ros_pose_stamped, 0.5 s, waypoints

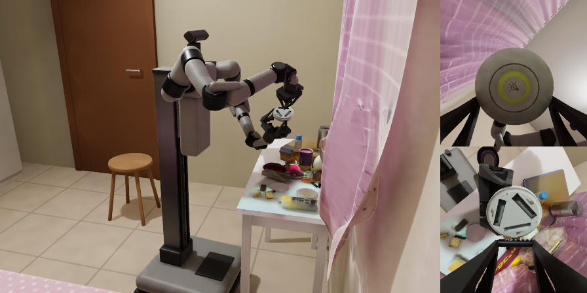R 443 64 358, -14 47 -87, 54 77 33, 43. L 403 88 295, 39 -16 91, -72 56 41, 88. Base. Camera 731 -1480 728, -34 87 -34, 93 36 0
right_pose: {position: {x: 0.4432, y: 0.0643, z: 0.3581}, orientation: {x: -0.261, y: -0.931, z: -0.216, w: 0.135}}
right_gripper: {position: 0.0434}
left_pose: {position: {x: 0.4031, y: 0.0882, z: 0.2950}, orientation: {x: 0.165, y: 0.139, z: 0.439, w: 0.872}}
left_gripper: {position: 0.0876}
base: {forward: 0.0000, left: 0.0000, turn_left: 0.000}

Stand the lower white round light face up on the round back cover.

right_pose: {position: {x: 0.4469, y: 0.0771, z: 0.3413}, orientation: {x: -0.156, y: -0.953, z: -0.228, w: 0.126}}
right_gripper: {position: 0.0382}
left_pose: {position: {x: 0.4031, y: 0.0882, z: 0.2950}, orientation: {x: 0.165, y: 0.140, z: 0.440, w: 0.872}}
left_gripper: {position: 0.0700}
